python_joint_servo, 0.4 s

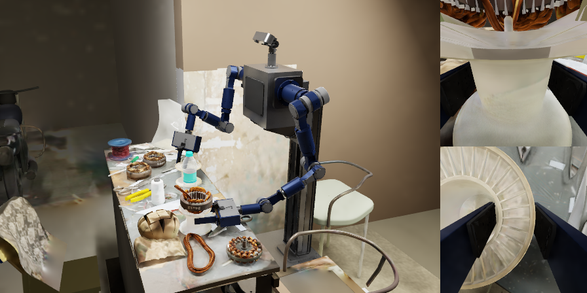R joints -79 96 78 -109 5 101 -22, 435 -142 86, 30 22 -93, 58 -81 0, 39. L joints -67 -97 93 -85 23 -25 -13, 496 341 55, 98 -18 -5, -18 -98 0, 75. Camera 896 1742 897, -32 -88 -34, -94 34 0
right.servo_j([-1.383, 1.677, 1.368, -1.906, 0.090, 1.757, -0.382])
right.gripper.move(0.039)
left.servo_j([-1.178, -1.687, 1.626, -1.483, 0.400, -0.440, -0.228])
left.gripper.move(0.075)

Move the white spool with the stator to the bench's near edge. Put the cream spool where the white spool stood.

right.servo_j([-1.377, 1.680, 1.370, -1.914, 0.088, 1.770, -0.381])
right.gripper.move(0.000)
left.servo_j([-1.171, -1.685, 1.631, -1.506, 0.402, -0.424, -0.233])
left.gripper.move(0.033)
